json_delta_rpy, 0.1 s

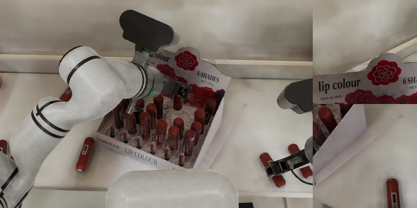R 328 -206 27, 33 18 -93, 37 -93 -5, 41. L 484 -10 83, 60 -39 -70, -54 -84 0, 21. Camera -105 16 722, 64 2 -77, 4 -100 0

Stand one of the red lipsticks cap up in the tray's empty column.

{"right": {"position": {"x": -1.0, "y": -0.5, "z": -0.5}, "rotation": {"roll": 0.0, "pitch": 0.2, "yaw": 0.1}, "grip": 0.67}, "left": {"position": {"x": -0.7, "y": -0.7, "z": -0.4}, "rotation": {"roll": 0.0, "pitch": 0.2, "yaw": 0.0}, "grip": 0.24}}
